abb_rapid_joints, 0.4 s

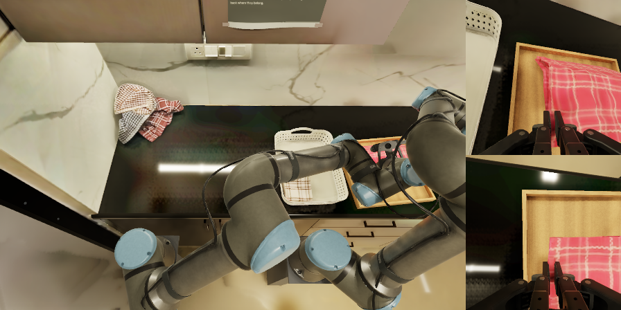R joints -131 -112 -92 -72 89 -227, 353 -767 130, -13 7 -99, -11 99 9, 9. L joints -157 -140 -59 -48 113 -73, 317 -544 137, 52 -19 -84, 10 -95 28, 9. Camera -136 2 996, 50 0 -86, 0 -100 1
T_ROB_R: MoveAbsJ [-130.5,-112.2,-92.0,-72.5,88.5,-227.3], vmax, fine, tool0;
T_ROB_R: g_MoveTo 8.8;
T_ROB_L: MoveAbsJ [-157.2,-139.5,-59.3,-48.5,112.8,-73.2], vmax, fine, tool0;
T_ROB_L: g_MoveTo 8.8;

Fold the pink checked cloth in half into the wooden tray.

T_ROB_R: MoveAbsJ [-131.9,-111.7,-95.3,-70.0,88.0,-228.6], vmax, fine, tool0;
T_ROB_R: g_MoveTo 0.0;
T_ROB_L: MoveAbsJ [-158.8,-141.7,-55.9,-54.7,113.7,-74.6], vmax, fine, tool0;
T_ROB_L: g_MoveTo 0.0;
